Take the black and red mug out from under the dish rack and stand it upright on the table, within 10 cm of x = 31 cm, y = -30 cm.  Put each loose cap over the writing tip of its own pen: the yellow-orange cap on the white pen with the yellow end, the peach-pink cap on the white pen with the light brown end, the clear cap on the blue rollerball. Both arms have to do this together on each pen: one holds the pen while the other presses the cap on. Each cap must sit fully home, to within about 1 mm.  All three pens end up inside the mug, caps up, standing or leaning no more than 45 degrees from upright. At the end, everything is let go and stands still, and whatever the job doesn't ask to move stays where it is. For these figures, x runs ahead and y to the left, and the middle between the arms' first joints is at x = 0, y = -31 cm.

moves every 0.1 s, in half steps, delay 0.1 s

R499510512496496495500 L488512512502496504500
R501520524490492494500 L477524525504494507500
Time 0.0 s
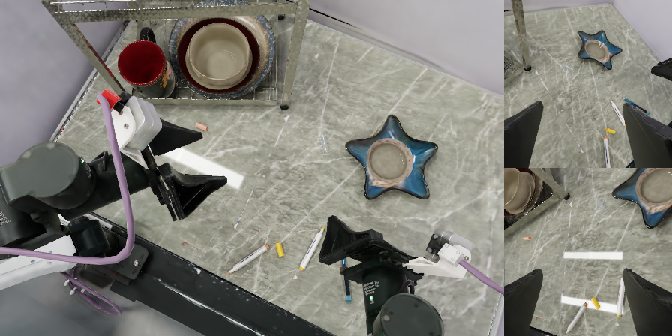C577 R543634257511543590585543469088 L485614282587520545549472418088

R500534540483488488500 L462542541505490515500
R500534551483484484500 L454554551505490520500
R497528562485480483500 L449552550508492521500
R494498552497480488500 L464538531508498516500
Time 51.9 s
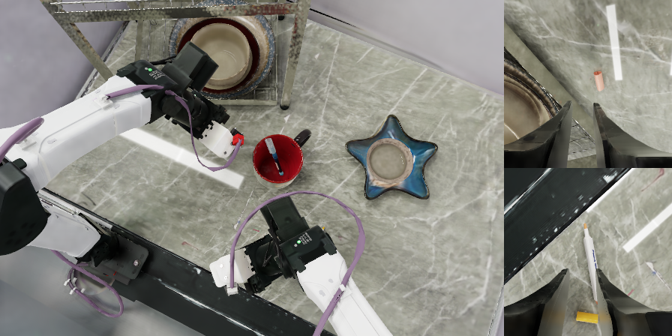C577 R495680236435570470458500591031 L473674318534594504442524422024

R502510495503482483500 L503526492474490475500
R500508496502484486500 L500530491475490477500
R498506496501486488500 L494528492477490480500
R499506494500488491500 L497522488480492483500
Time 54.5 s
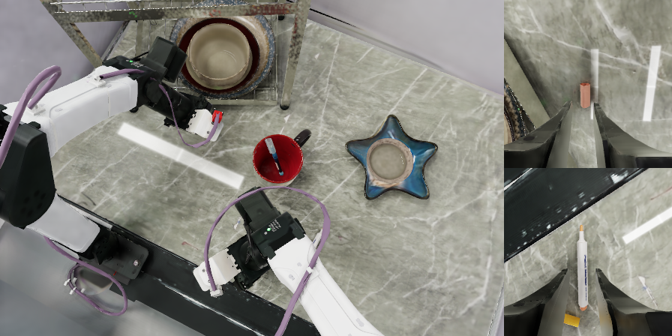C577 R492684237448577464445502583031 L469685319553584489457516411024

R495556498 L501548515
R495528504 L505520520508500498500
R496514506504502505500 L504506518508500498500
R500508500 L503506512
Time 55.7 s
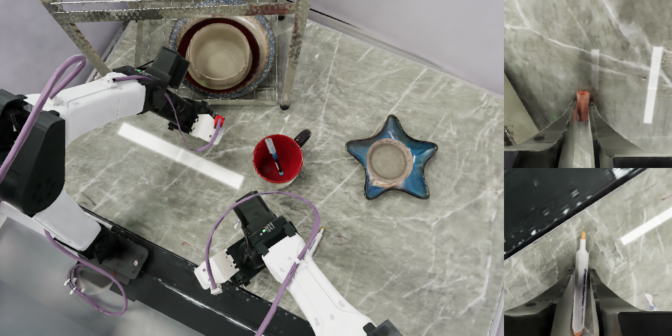C577 R491692237447577465444500583015 L469692320554584491458517411012

R509506491496500497490 L494508501501500502490
R509506491496500497490 L493510499499500503490
R509508491496500497490 L492512497499500503490
R509498491 L492506497
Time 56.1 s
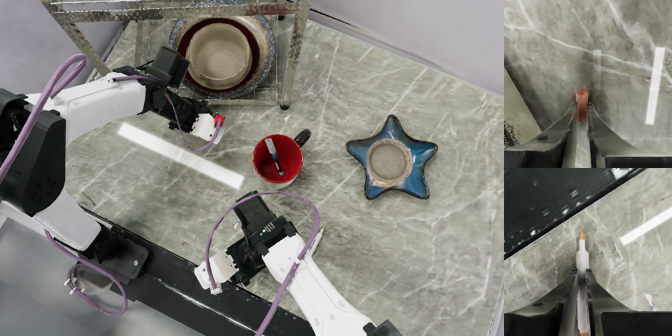C577 R491692238447577465444500583011 L470692321554583492458518411010

R509488491 L494500496
R509464496494504501490 L494474492502500504490
R509440500494510505490 L494450487504502505490
R506418513489520514490 L496420473518504505490
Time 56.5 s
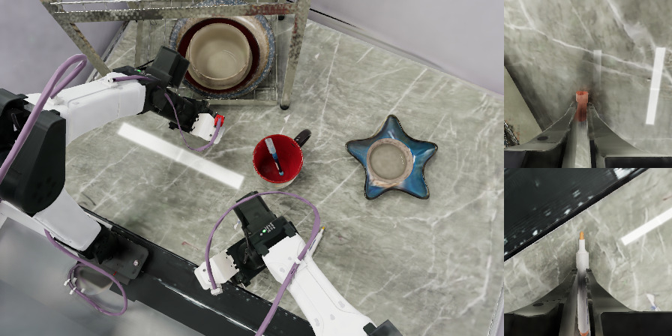C577 R491692236448577464445502583011 L470692321554583492458518411010

R499396534491532527490 L500392460531508505490
R492386548489540537490 L505372446546512504490
R487382555490542543490 L510372435551514504490
R483380555489542546490 L507384432552512506490
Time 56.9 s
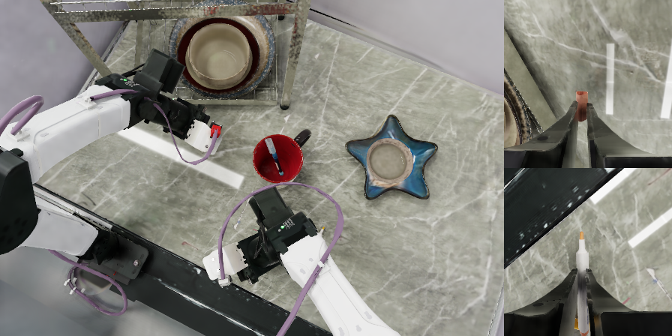C577 R495684239438572467457505590011 L470679315554584501454531417010

R479376557490542547490 L502394437553510508490
R478374560492544548490 L498396441553508508490
R479372562495544549490 L496396442555506507490
R481372561495544549490 L492398444555504507490
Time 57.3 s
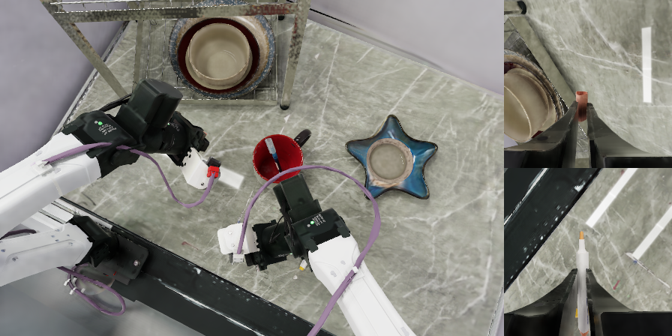C577 R495672245422559478478507597011 L473663304555581518447551433010

R485378556492542548490 L492400442555502509490
R487382555491542549490 L491406440555502509490
R488380557492540548490 L489412436557500508490
R491376560494540547490 L486412435558498505490
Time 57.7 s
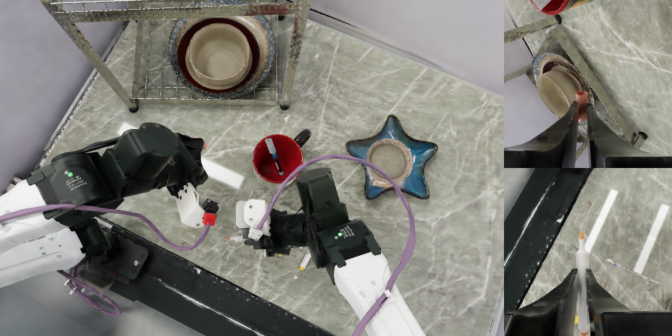C577 R495661251410544495501512599011 L477648292558575533440566455010

R492370562497540548490 L484410436560496504490
R490370561500538545490 L482410440561492501490
R488372557501534542490 L482404444562490499490
R484386550507524532490 L483404461555486493490
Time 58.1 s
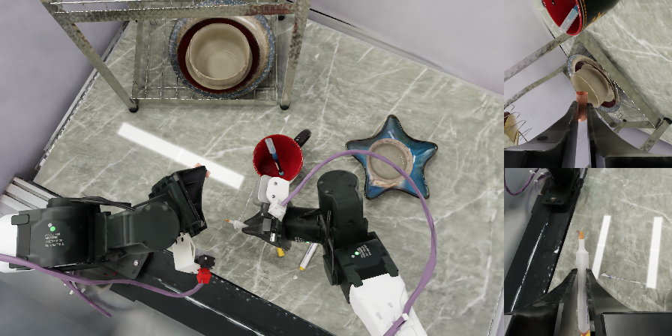C577 R494651258405529512519523595011 L479640277559567544433572480010

R486406540511516522490 L485408483546484489490
R491426531513510514490 L484424499536482487490
R493436526516508510490 L486436503530484488490
R494440525519506506490 L488440499523488489490
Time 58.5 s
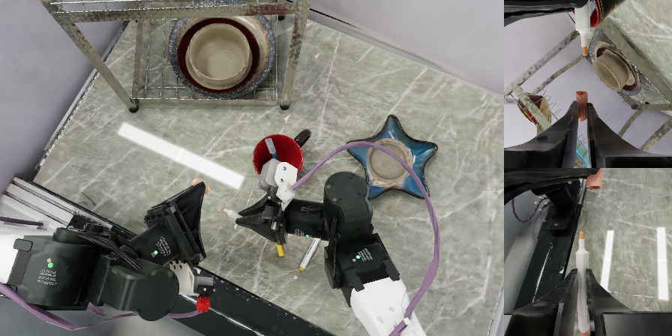C577 R492644261404521518524530593011 L480634270560558555432574495010

R496442524521506506490 L494448501518488487490
R496444524522504505490 L497456504514488487490
R496444524522504505490 L499464503511490486490
R496444524524504504490 L503468501509492487490
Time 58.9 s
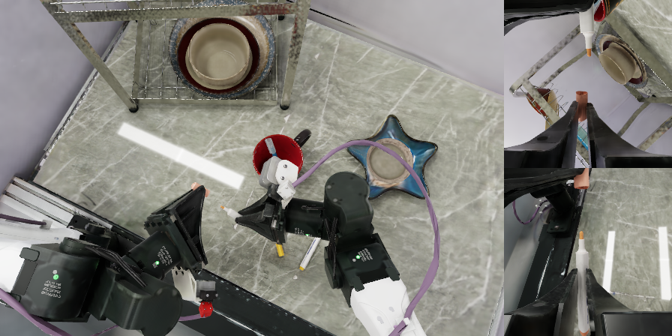C577 R492644261404521518524531592011 L480632268559555559432573499010

R496444524524504504490 L503466501508494485490
R497446521522504505490 L501466502508492485490
R496454515520502504490 L502466504506492486490
R497472508512500503490 L500466504506494486490
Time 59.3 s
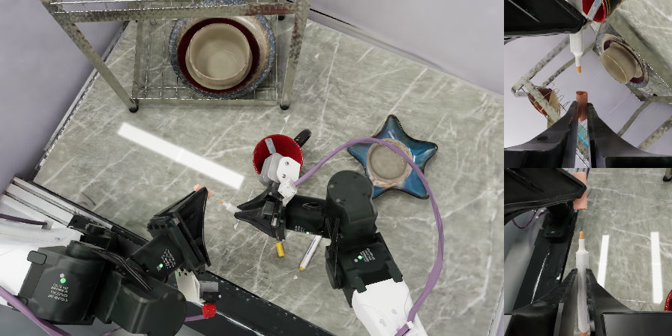C577 R492639264404518521526525593011 L481633268558555560432573500011

R499492503 L498464505506494486490
R500506500 L496462506506494484490
R499508498 L494462505506494484490
R499508498 L494462505506494484490
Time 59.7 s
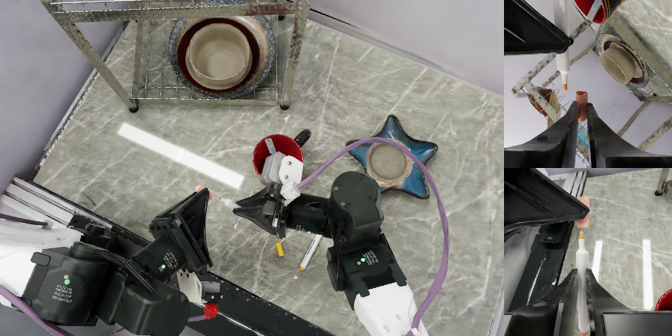C577 R492636265404516522525521594011 L482633268558554561432573500011

R499508498 L494464505505494487490
R499508498 L495470504503496488490
R499508498 L497478504503496492490
R499508498 L500490500
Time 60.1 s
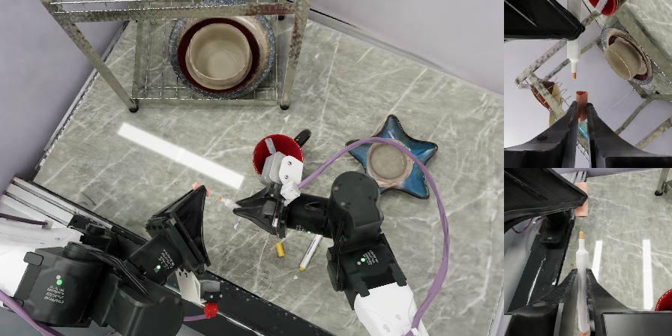C577 R492636265404516522525521594011 L481629268560550563436577500011

R499508498
R499508498
R499508498 L502504499
R499508498 L502504499
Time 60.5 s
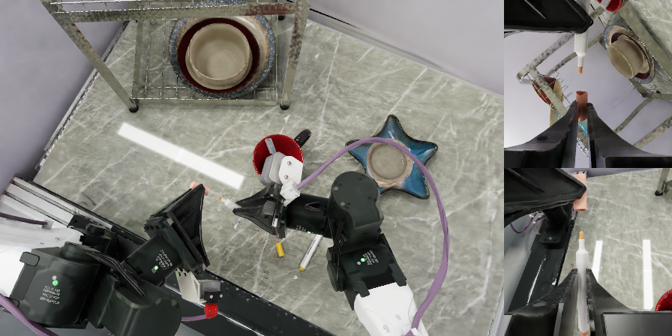C577 R492636264404516522525521594011 L481628268560548564437578500011

R502508499 L502504499
R502508499 L502504499
R502508499 L502504499
R502506499
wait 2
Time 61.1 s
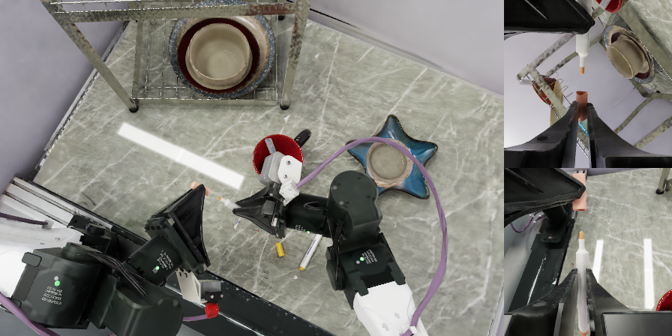C577 R492637265404517522525522594011 L481628268560548564437578500011

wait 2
L504502498
L507504496
L512506497500502504490
L515508495501502506490
L515506495
L513506496500502504490
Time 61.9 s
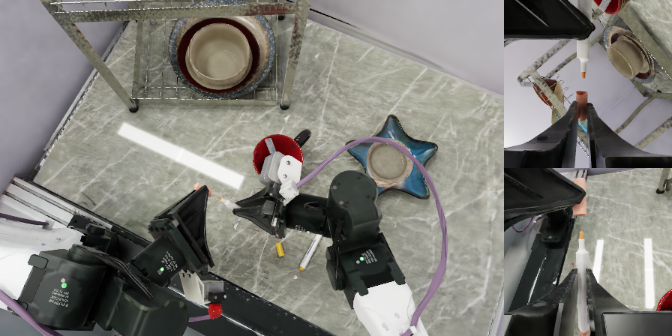C577 R492637264404517522525522594011 L482629268559549564435576501011

L509508496500502504490
L507506496
L505504497
L504502498
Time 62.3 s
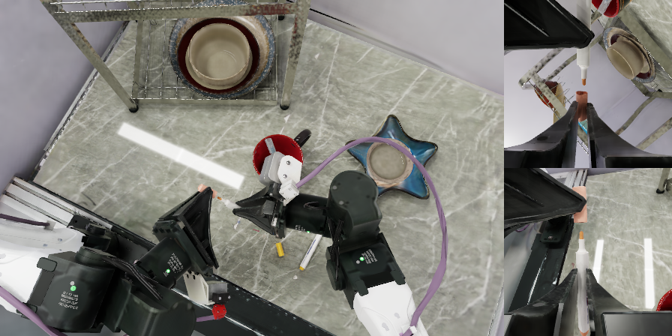C577 R492637264404517522525522594011 L484630268558550565434575501011

hold
L504502498
L504502498
L504502498
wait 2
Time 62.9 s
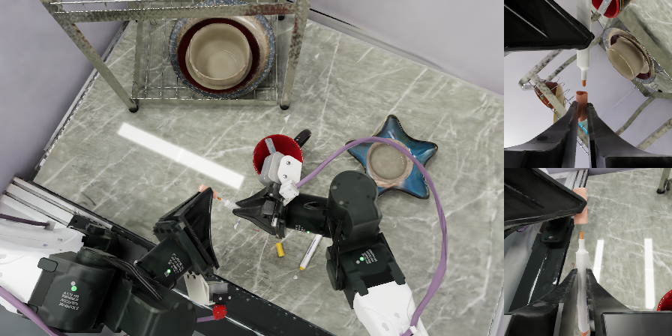C577 R492637264404517522525522594011 L484630267558550564434575501011

hold
hold
hold
hold
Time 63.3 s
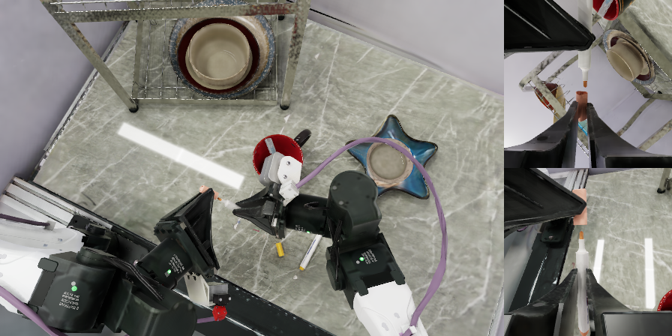C577 R492637264404517522525522594011 L484630267558551564434575501011

hold
L500502500501498502490
L500504500
L502508499502498504490
L501510502503498505490
L503512501504498507490
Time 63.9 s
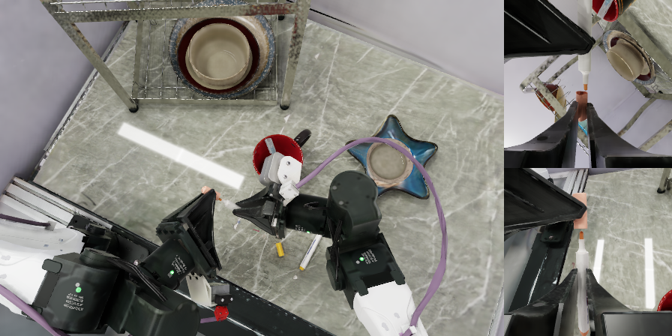C577 R492637264404517522525522594011 L485630267558551564433574502011

L503514501504498507490
L502514499504498507490
R498494501 L502512499504498507490
R498492501 L505512497503500505490
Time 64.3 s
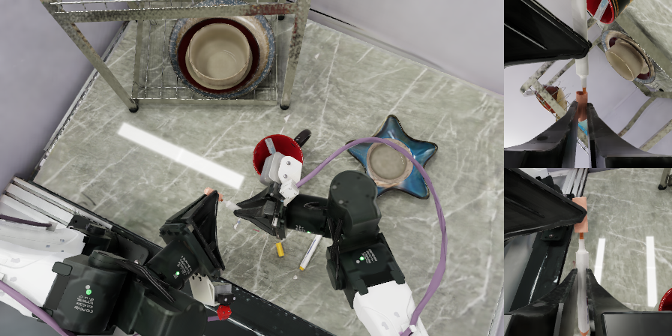C577 R492638264404518522526524594011 L486632267556552565430572502011

R496490502 L509512496501500506490
R496488502 L512514492
R496486500 L516516488498502505490
R493482499506498504490 L517520485495504503490
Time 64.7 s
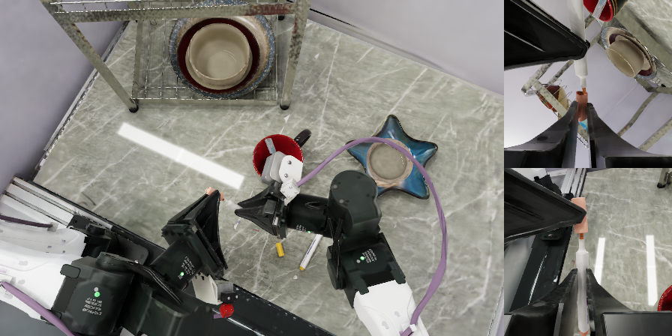C577 R492638264404518522526524593011 L486633267553552567428569504011

R493478499508498503490 L517522480490506503490
R490478498509496505490 L516522479489508501490
R490474498509496505490 L517524476487510500490
R489470496511496504490 L521528474485510501490
